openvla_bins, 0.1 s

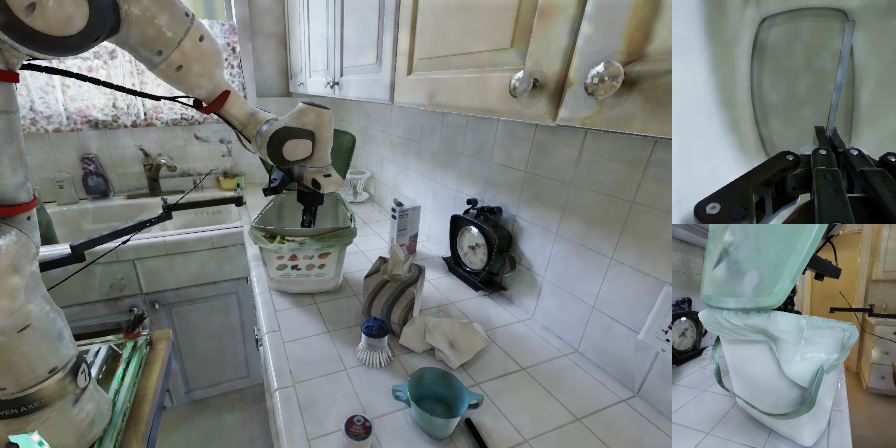R -75 40 872, -9 87 48, 9 -47 88, 4. Camera 520, 0 -92 -40

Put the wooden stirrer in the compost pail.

128 137 134 128 128 128 0
